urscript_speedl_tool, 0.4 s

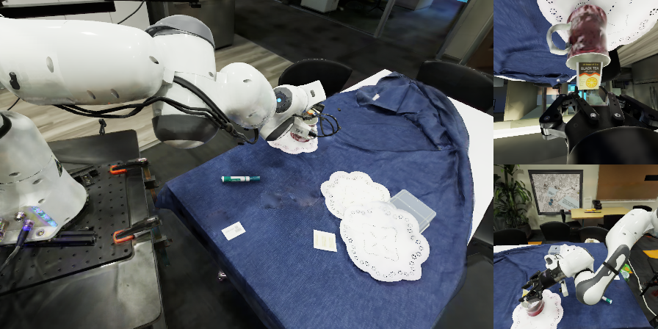R 292 526 858, 50 46 73, -82 -1 57, 54. Camera 677, 6 72 69, 100 -9 0

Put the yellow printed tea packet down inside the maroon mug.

speedl(in_tool([0.060, 0.001, 0.025, 0.00, 0.00, 0.00]), a=5)
rq_move(214)
